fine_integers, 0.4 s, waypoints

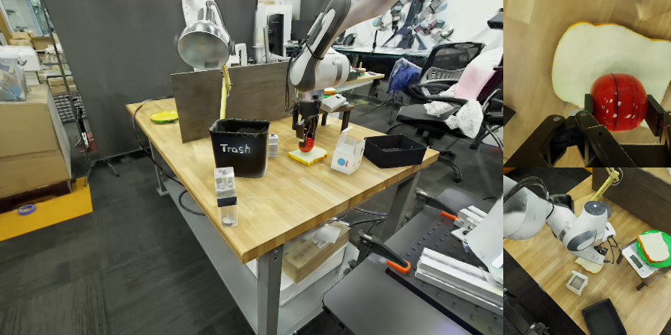R 611 -107 57, 0 0 -100, -28 96 0, 52. Camera 24 571 445, 71 -51 -49, -59 -81 -2
61124,-10665,5651,4465,-31083,46,5215

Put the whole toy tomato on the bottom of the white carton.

59976,-10858,12104,4198,-31154,-58,1171
